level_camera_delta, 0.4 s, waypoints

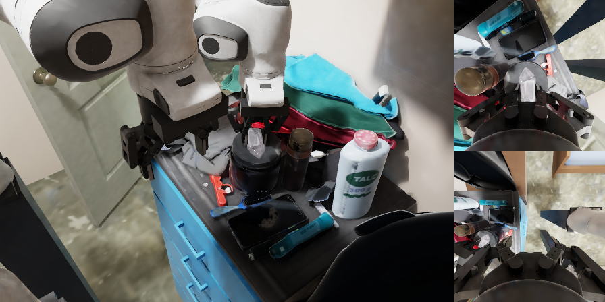R -79 438 385, 0 100 -2, -82 -1 -57, 85. L 67 601 603, -1 100 -1, -100 -1 -5, 33. Camera 744, 0 73 68, 100 0 0

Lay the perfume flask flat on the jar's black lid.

L502499500500500500467
